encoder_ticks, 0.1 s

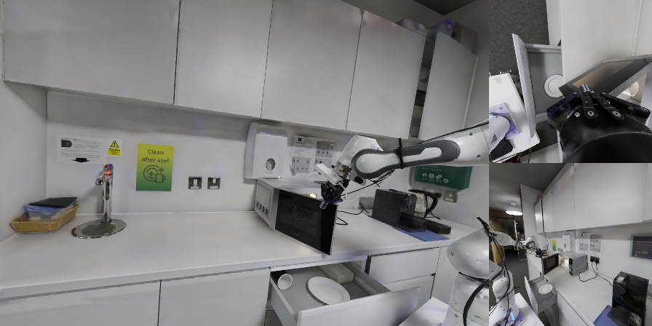R joints -11 -34 34 -141 20 132 111, 445 205 243, 37 8 -93, 92 -20 35, 1. Camera -119 958 480, 86 -50 -9, -49 -87 10
1922,1660,2432,447,2276,3555,3315,1

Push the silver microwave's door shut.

1917,1676,2436,455,2269,3555,3308,0
